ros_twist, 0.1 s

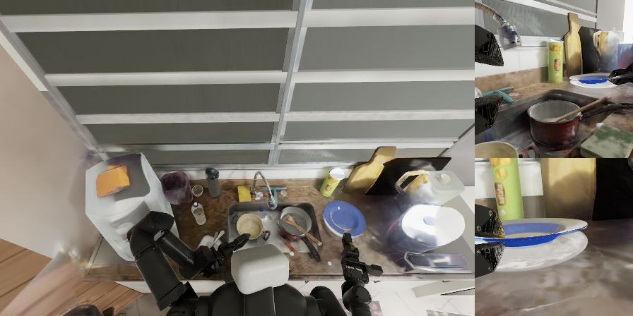R 390 -533 189, 91 -24 -34, -33 9 -94, 4. L 333 10 290, 55 -80 -23, -13 19 -97, 35. Camera -40 46 1378, 63 1 -77, 0 -100 -2

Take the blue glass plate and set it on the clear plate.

right_twist: {linear: {x: 0.001, y: -0.002, z: -0.013}, angular: {x: 0.00, y: 0.00, z: 0.00}}
right_gripper: {position: 0.000}
left_twist: {linear: {x: 0.000, y: 0.000, z: 0.000}, angular: {x: 0.00, y: 0.00, z: 0.00}}
left_gripper: {position: 0.036}
